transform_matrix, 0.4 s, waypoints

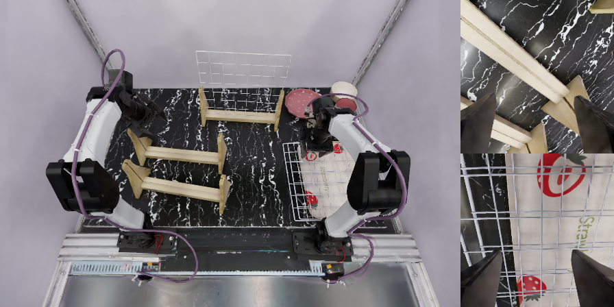R 313 -289 89, 24 -2 -97, 6 -100 4, 61. L 354 290 197, 45 -8 -89, 64 -66 38, 70. Camera -142 -5 854, 51 3 -86, 4 -100 -1
right matrix: 0.969 0.058 0.239 0.313 0.065 -0.998 -0.022 -0.289 0.237 0.037 -0.971 0.089; gripper: 0.061
left matrix: 0.620 0.645 0.447 0.354 0.744 -0.664 -0.076 0.290 0.247 0.379 -0.892 0.197; gripper: 0.070

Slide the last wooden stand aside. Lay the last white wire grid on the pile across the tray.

right matrix: 0.856 0.031 0.516 0.362 0.049 -0.999 -0.022 -0.246 0.514 0.044 -0.856 0.139; gripper: 0.066
left matrix: 0.628 0.500 0.596 0.392 0.624 -0.782 -0.001 0.272 0.465 0.372 -0.803 0.186; gripper: 0.062
